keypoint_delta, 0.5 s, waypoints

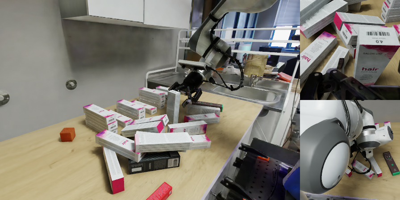R 111 255 642, -64 57 -51, -63 0 78, 88. Camera 365, 1 35 94, 100 -2 0

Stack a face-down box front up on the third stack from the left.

R496500497503495493496496499
